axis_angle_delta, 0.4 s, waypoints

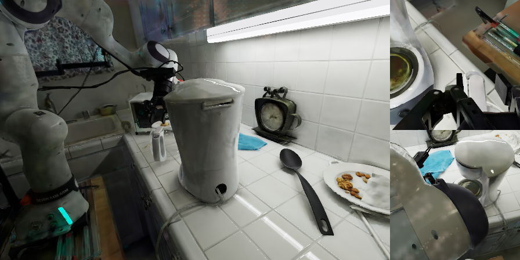R 373 -33 177, -51 -57 -65, -75 67 0, 45. Camera 159 -707 403, 45 81 -37, 85 -52 -10

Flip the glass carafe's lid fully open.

position: 0.0 0.1 -2.5; rotation: 0.89 -0.40 -0.21 0.3; gripper: 4.0
